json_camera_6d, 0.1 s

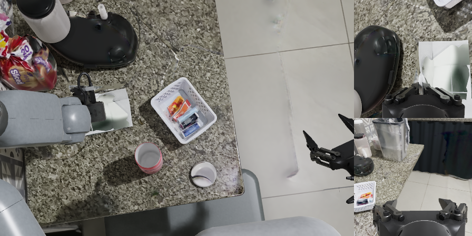R 324 14 1131, -35 -62 70, 91 -41 9, 89. L -227 -58 1337, 4 -25 97, 16 96 24, 9. Camera 1350, 0 -20 -98
{"right": {"position": [0.324, 0.014, 1.131], "rotation": [-0.234, -0.670, -0.705, 0.908, -0.410, 0.089], "gripper": 0.089}, "left": {"position": [-0.227, -0.058, 1.337], "rotation": [0.986, -0.148, -0.074, 0.162, 0.957, 0.240], "gripper": 0.009}}

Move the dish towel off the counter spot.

{"right": {"position": [0.324, 0.014, 1.131], "rotation": [-0.234, -0.670, -0.705, 0.908, -0.410, 0.089], "gripper": 0.089}, "left": {"position": [-0.226, -0.058, 1.337], "rotation": [0.987, -0.143, -0.077, 0.158, 0.958, 0.240], "gripper": 0.000}}
